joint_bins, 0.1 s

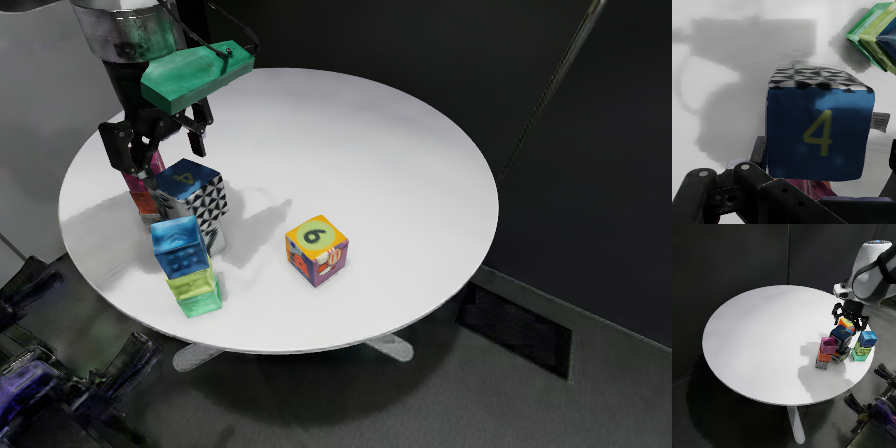R joints 1 14 -8 -141 5 154 -102, 474 -56 173, -1 0 -100, -100 -4 1, 84. Camera 247 -426 493, 61 29 -74, 50 -87 7

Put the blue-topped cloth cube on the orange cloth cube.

128 128 128 128 128 128 128 255
